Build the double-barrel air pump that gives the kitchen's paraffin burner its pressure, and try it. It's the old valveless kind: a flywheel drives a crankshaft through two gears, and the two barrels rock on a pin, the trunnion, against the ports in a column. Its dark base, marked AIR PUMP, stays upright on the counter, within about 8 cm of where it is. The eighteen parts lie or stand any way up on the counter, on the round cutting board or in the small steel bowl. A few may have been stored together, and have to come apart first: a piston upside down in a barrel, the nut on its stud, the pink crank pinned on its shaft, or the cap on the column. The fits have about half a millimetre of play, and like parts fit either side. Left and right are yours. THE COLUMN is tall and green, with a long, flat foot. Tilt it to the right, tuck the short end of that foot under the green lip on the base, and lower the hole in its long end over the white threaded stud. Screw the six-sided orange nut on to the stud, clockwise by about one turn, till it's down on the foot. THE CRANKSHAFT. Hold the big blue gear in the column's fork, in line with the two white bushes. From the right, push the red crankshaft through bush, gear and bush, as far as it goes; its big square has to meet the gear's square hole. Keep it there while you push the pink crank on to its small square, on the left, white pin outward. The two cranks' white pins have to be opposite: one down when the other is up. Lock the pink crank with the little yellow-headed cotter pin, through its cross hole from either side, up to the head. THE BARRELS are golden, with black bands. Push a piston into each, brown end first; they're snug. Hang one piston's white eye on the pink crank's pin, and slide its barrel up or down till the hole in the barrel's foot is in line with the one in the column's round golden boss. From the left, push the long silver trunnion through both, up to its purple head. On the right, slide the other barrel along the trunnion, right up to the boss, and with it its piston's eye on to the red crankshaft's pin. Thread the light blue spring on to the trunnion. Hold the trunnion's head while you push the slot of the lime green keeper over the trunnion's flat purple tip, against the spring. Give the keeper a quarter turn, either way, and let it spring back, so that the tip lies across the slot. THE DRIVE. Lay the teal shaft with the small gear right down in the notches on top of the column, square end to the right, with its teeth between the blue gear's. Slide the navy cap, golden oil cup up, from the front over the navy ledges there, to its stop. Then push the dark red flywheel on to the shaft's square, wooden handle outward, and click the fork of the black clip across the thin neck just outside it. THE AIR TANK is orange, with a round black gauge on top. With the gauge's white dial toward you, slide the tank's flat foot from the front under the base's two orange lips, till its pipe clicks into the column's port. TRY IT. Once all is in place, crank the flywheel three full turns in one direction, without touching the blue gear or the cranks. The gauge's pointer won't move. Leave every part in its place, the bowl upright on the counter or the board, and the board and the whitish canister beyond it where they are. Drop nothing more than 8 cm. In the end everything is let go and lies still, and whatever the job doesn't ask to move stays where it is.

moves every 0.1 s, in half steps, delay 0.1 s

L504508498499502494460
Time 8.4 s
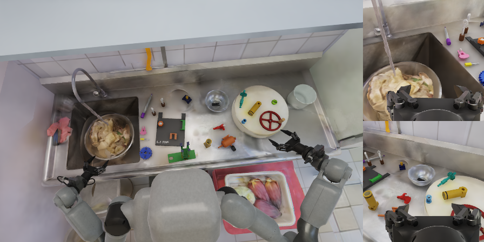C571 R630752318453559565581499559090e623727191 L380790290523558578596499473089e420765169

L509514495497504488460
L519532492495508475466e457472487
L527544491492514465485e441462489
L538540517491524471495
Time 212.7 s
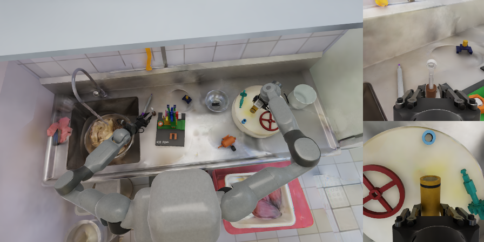C571 R629791378517597520424500565038e627690276 L447806370545549574586500448029e370738244

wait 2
L503504506500506500500
L507510513500512500500
L507518523502514502500
L511524529502514502500
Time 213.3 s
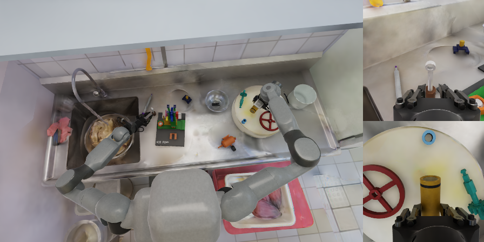C571 R629791378517597520424500565038e627690276 L449807372550549572582500443029e371738246

L513522530500508502500
L509520525
L507512513500500500472
L502508502500500500472
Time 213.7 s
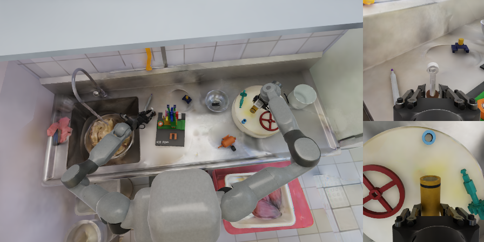C571 R629791378517597520424500565038e627690276 L452810377553549569579500439019e374741252

L496504500500498500482
L498504498500500500491
L500504496498500500491
L500504498498500500491
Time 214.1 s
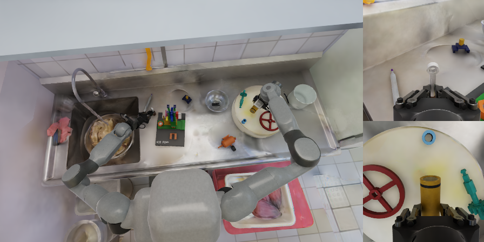C571 R629790378517597520424500565038e627690276 L452810377553549569579500439011e375741252

L498492498
L500480498
L500458500
L504440502
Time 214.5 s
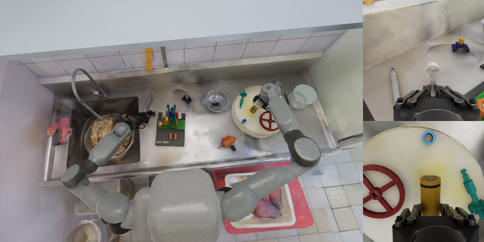C571 R629791378517597520424500565038e627690276 L451809377552550569580500440011e374740252

L504444504e493494491
L506458503e497500492
L506476501
L504488500
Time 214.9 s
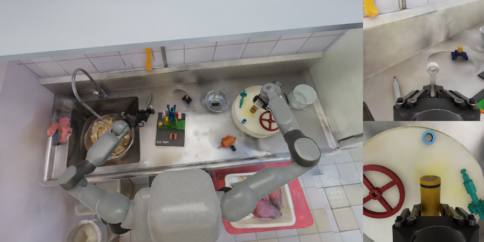C571 R629790378517597520424500565038e627690276 L451801377552550569580500440011e373739251

L502494500
L502494500
L502494500
L502496500
hold
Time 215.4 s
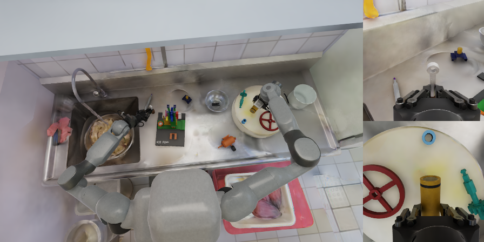C571 R629790378517597520424500565038e627690276 L452800377553550569580500439011e372738250

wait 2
R491496495498500504490 L497490490502502504491
R479490489495500505490 L494482479503506506491
R452474476491500509490 L490464452505514511491
R428464465486498514490 L488450430506520515491
